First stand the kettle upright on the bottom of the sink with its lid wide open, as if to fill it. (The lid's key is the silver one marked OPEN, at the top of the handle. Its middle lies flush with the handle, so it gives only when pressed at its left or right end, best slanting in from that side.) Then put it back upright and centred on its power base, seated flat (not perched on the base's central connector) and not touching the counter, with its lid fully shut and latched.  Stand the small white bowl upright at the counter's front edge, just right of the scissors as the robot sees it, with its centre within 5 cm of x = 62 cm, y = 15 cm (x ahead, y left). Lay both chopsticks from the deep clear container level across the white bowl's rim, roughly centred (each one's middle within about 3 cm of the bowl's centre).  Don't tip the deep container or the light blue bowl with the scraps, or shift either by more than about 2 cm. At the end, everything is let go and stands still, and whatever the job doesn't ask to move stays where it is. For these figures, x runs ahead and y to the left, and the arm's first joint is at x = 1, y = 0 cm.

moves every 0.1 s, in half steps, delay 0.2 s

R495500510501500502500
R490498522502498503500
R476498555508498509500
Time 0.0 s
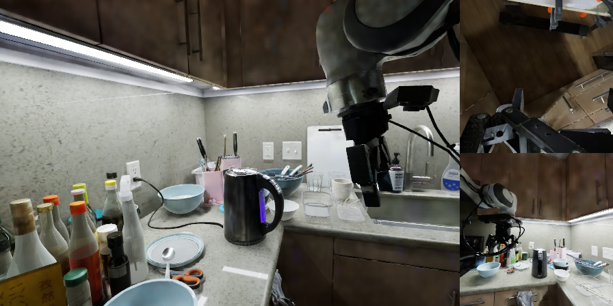C509 R566543343519597485429503430088e630450266

R464494586511496514500
R450492628514492519500
R442490659518490522500
R434490681519490523500
R430490690520490525500
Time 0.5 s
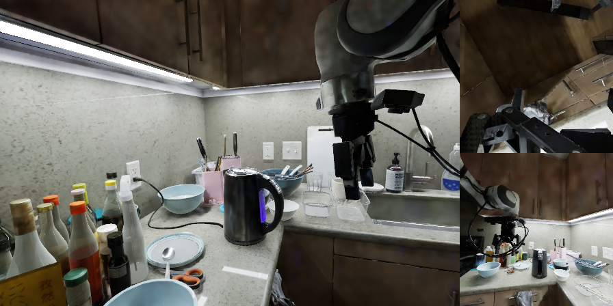C509 R560543356509599493430502429088e627449271

R427492692520488525500
R424492691520488525500
R420490689520488525500
R417490688520490528500
R417490688520490528500
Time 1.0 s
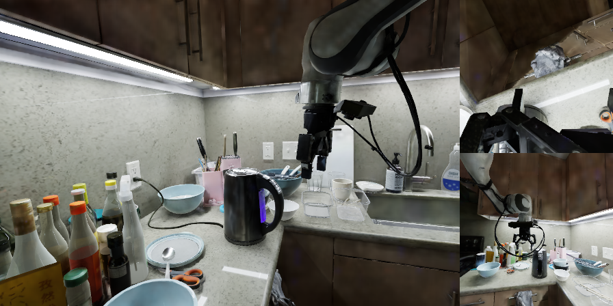C509 R548541388493599508434501425088e617448286

R417490688521490529500
R426490672519490526500
R434492655517490523500
R448492617512492516500
R459492589510494513500
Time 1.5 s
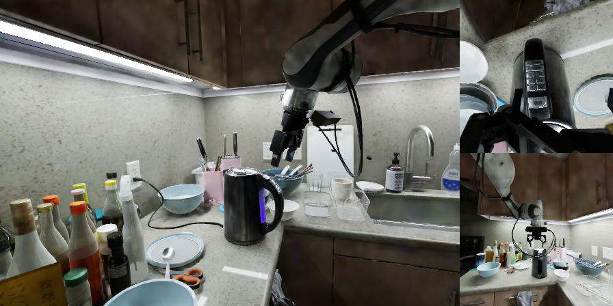C509 R535540418476595519437500422088e607451302

R472490557507494507500
R480488536506496506500
R489488524505496504500
R492488517503498505500
R494490513
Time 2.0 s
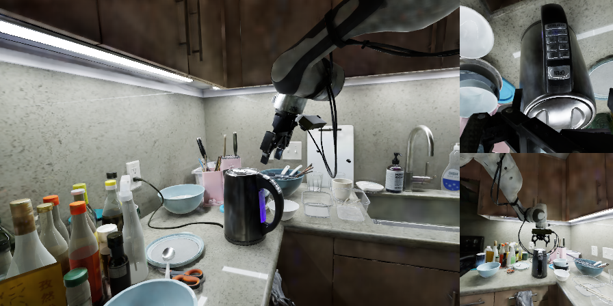C509 R531540428473594522439500421088e602454310

R494492513
R496494512
R496498509
R499500506
hold
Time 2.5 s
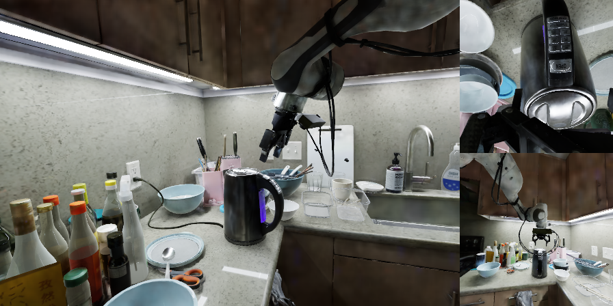C509 R530539429471593523439500421088e602455310

hold
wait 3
R501510497500498500500
R501518494500496500500
R499546491500490500488
R500570488499488498488
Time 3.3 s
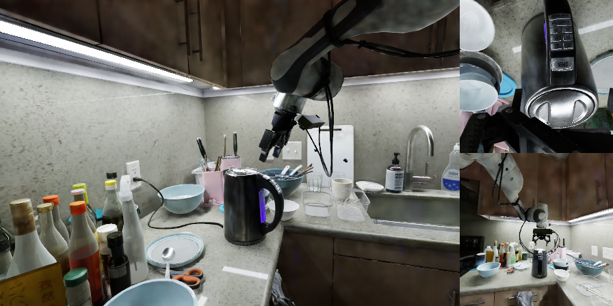C509 R530540430470593523440500420088e601455312

R495590492499488498487
R486598497499490498500
R482590502
R479578504
R482562504
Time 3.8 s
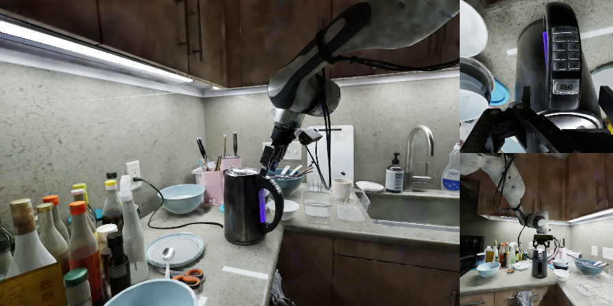C509 R529554430469593520445500416073e598458315

R483548503
R486534504
R486526504
R489516502
R491508501
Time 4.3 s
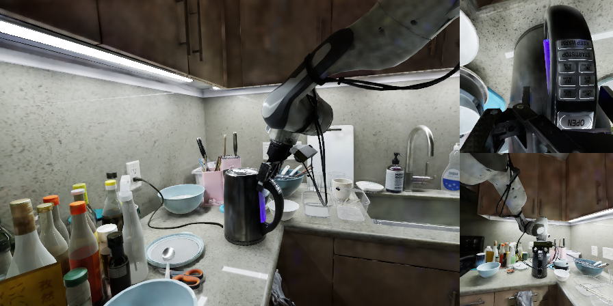C509 R526564431470593520446500416073e595461320

R493502500
R494498499
R494498499
R496498498
hold
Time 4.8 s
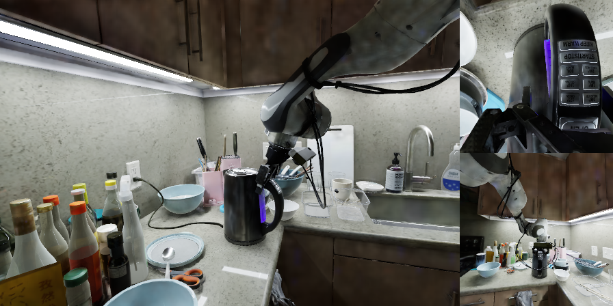C509 R525565431469593520446500416073e594462321

hold
hold
hold
R500500500500500500460
R500500500500500500460
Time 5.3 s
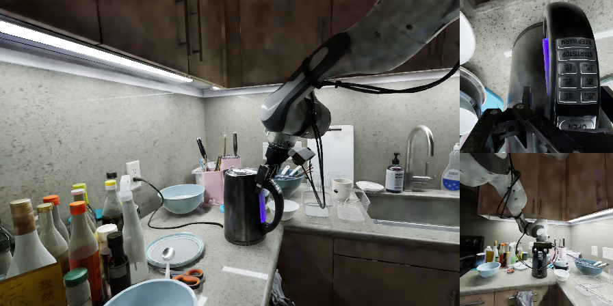C509 R525565431469593520446500416073e594462321

R500500500500500500460
R500500500500500500460
R499502498500500500460
R498502497500500500460
R499502498500500500460
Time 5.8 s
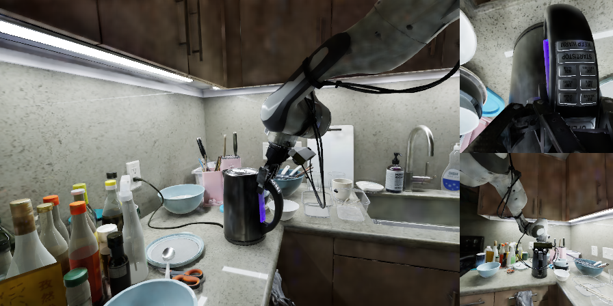C509 R525565431469593520446500416041e594462321

R499502498500500500460
R499502498500500500460
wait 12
R499494498
R498488501501500502490
R498478501
R498468504502500503490
R499458506
R499450506503500505490
R500440507503500505490
R500430507503500505490
R500412507503500505490
R500392507503500505490
R500356504503500505490
R503322505504500507490
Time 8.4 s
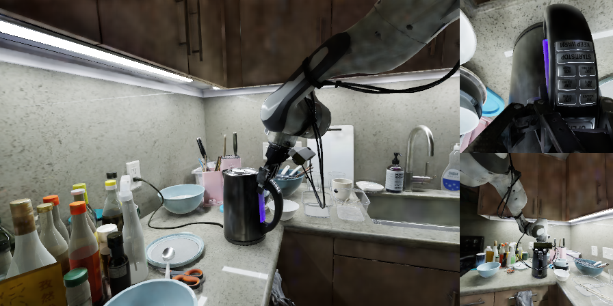C509 R525564431469593520446500416041e595461320

R515288505505504504490
R531270504505508504490
R565282506506520501490
R595302509504530500490
R638342513504544500490
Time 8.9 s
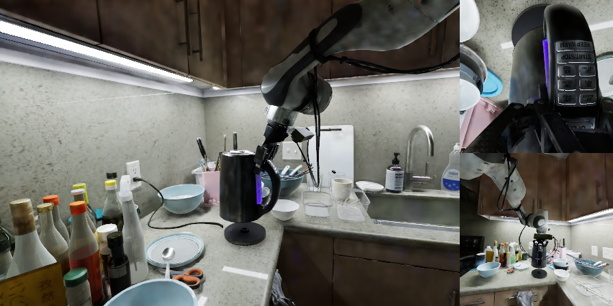C509 R524542431466592520446498416041e599457315

R669376514503554498490
R694408516503562498490
R705428511502566499490
R706436505504568500490
R702436506506570501490
